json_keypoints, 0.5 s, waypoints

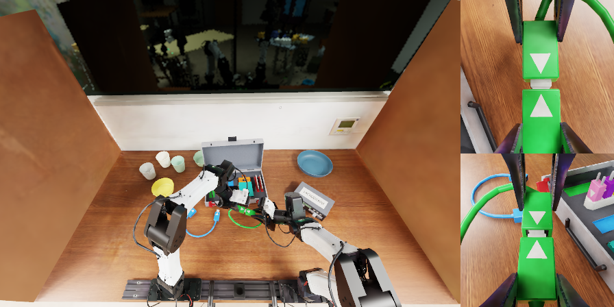R 260 -69 120, 30 85 -43, 95 -32 2, 24. L 286 6 130, -18 -49 -86, -94 33 0, 24. Camera -75 20 878, 68 2 -74, 1 -100 -2
{"right": {"points": [224.1, -171.3, 171.6, 239.1, -62.0, 119.6, 280.5, -76.1, 120.3]}, "left": {"points": [306.9, 64.7, 232.9, 265.2, 13.6, 130.3, 306.5, -1.0, 130.1]}}

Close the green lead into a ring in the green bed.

{"right": {"points": [227.2, -162.1, 175.4, 254.6, -56.4, 124.6, 273.5, -62.9, 125.2]}, "left": {"points": [305.7, 61.7, 234.2, 274.4, 5.2, 132.6, 293.2, -1.7, 132.6]}}
